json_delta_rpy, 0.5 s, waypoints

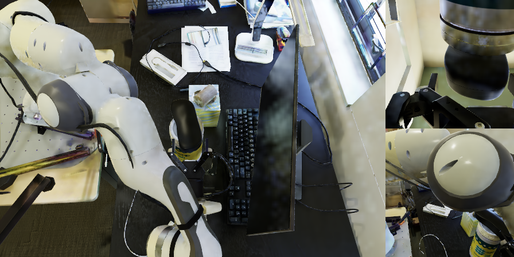R 456 -245 244, 6 95 32, -100 7 -1, 88. Camera 442 -538 880, 3 45 -89, 100 -7 0

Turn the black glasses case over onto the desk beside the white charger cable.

{"arm": {"position": {"x": -0.1, "y": 6.7, "z": 3.0}, "rotation": {"roll": -0.5, "pitch": 0.9, "yaw": -0.7}}}
